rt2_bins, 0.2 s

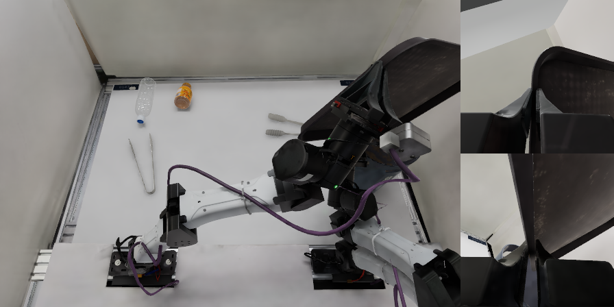R 264 -290 311, 86 -12 49, -47 -55 69, 7. L 170 -209 610, 55 -47 70, -21 -88 -42, 8. Camera -179 21 945, 52 2 -86, 0 -100 -2

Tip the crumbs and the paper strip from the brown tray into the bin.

0 128 128 128 127 129 128 255 130 129 128 127 129 129 255
